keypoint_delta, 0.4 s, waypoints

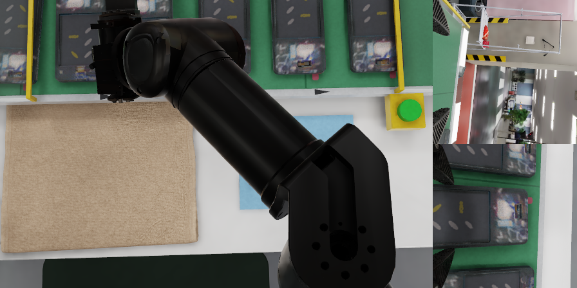R -131 778 247, -2 94 33, 100 0 5, 86. L -566 675 144, -11 4 99, 99 -8 11, 95. Camera 840, -2 99 12, 100 3 0

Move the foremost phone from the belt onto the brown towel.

R507476474497499472454501520 L500500500504500500496500500
